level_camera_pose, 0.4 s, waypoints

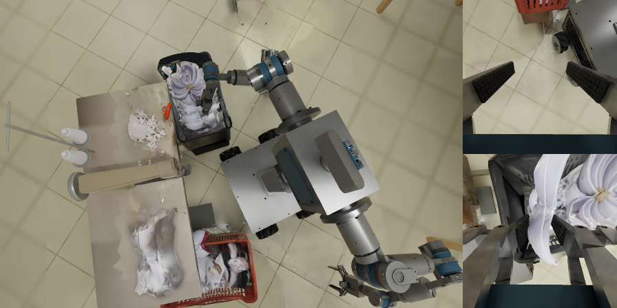R -163 1379 475, -22 98 -1, -10 -1 100, 42. L 556 1498 -460, -38 93 -1, 0 1 100, 91. Base. Camera 1394, 0 99 16, 100 0 0
R459845369478598499490499600042 L639875135462593499500501600091 B500500500

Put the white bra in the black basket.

R459871369478598499490499600000 L639875135462593499500501600093
